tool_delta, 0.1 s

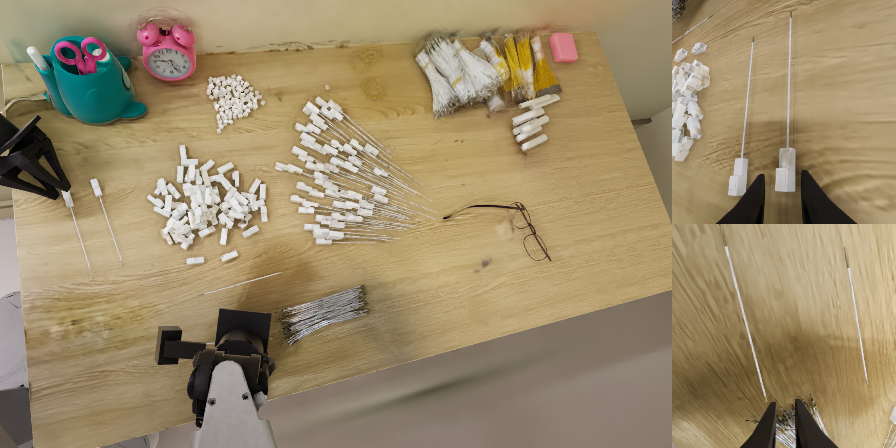R 41 717 30, 12 96 27, 6 -28 96, 11. L -247 758 244, 67 57 -48, -74 59 -33, 21. Camera 776, 23 94 27, 97 -24 0

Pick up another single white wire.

R511500498517506498503 L508492492500500500501
